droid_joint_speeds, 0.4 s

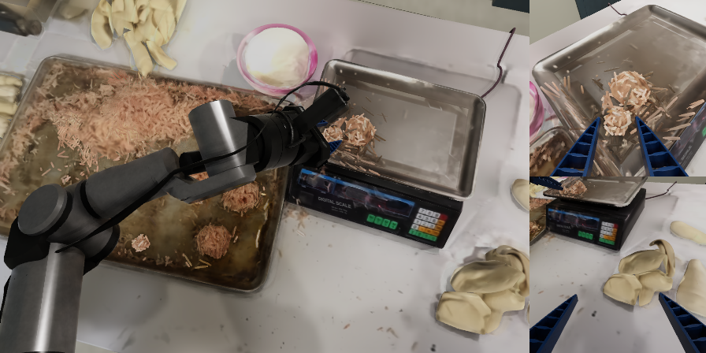R joints 51 -44 -70 -130 63 -66 52, 239 -408 142, 74 33 -58, 37 -93 -5, 101. L joints -74 38 -43 -89 -121 -57 -107, 558 -48 131, 57 -55 -61, -70 -72 0, 43. Camera 204 -11 820, 32 8 -94, 25 -97 0

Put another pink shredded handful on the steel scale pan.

[0.00, 0.00, 0.00, 0.00, 0.00, 0.00, 0.00, 0.00, -0.02, 0.37, 0.21, -0.30, 0.27, -0.22, -0.03, 0.57]
